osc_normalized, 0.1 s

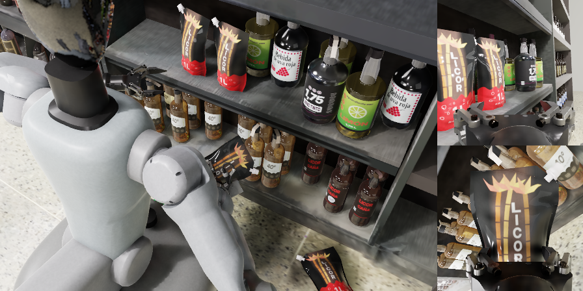R 350 -85 313, 71 46 -53, -16 -63 -76, 82. L 405 130 571, 53 -85 5, -85 -53 -5, 96. Camera -429 -575 1427, 58 35 -73, 52 -86 0

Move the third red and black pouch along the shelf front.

[-0.013, 0.076, 0.107, -0.007, -0.129, 0.131, 0.11, -0.053, 0.008, 0.003, 0.007, 0.008, -0.090, -0.99]
